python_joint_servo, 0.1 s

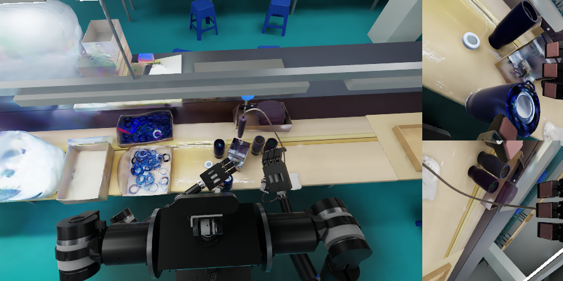R joints 71 -82 -108 -120 -154 16 112, 380 -360 369, 72 50 -48, 69 -57 44, 76, tips -28 90 163, -11 169 193, -15 193 169, -13 212 140. L joints 58 95 149 76 102 1 71, 388 -101 182, -26 -81 -53, -96 28 4, 88, tips -27 -96 160, 1 -189 194, -5 -211 168, -4 -229 137. Camera -98 -11 1467, 51 -2 -86, -6 -100 -1
right.servo_j([1.240, -1.423, -1.879, -2.088, -2.682, 0.277, 1.963])
right.gripper.move(0.076)
right.move_thumb(-0.028, 0.090, 0.163)
right.move_index(-0.011, 0.169, 0.193)
right.move_middle(-0.015, 0.193, 0.169)
right.move_ring(-0.013, 0.212, 0.140)
left.servo_j([1.019, 1.655, 2.595, 1.319, 1.773, 0.012, 1.240])
left.gripper.move(0.088)
left.move_thumb(-0.027, -0.096, 0.160)
left.move_index(0.001, -0.189, 0.194)
left.move_middle(-0.005, -0.211, 0.168)
left.move_ring(-0.004, -0.229, 0.137)

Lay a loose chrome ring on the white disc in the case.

right.move_thumb(-0.028, 0.090, 0.162)
right.move_index(-0.010, 0.169, 0.194)
right.move_ring(-0.014, 0.212, 0.140)
left.servo_j([1.065, 1.672, 2.511, 1.347, 1.829, 0.089, 1.250])
left.gripper.move(0.087)
left.move_thumb(-0.027, -0.096, 0.159)
